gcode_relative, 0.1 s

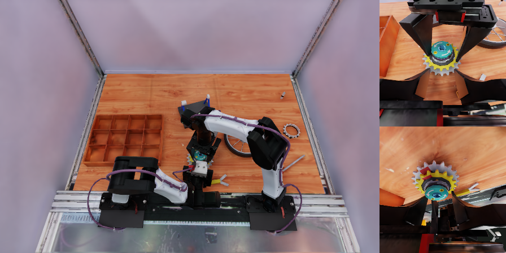R 183 -19 60, -8 -4 -100, -41 -91 7, 69. L 141 -9 34, 96 -13 -26, -14 -99 -1, 69. Camera -181 8 936, 51 3 -86, 2 -100 -2

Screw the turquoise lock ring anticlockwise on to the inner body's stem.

T1 G91 G1 X0.7 Y-0.7 Z-0.7 A0.1 B-0.9 C-10.1 S70.1
T2 G91 G1 X-1.1 Y-1.3 Z-0.1 A-0.3 B0.2 C-0.2 S27.4
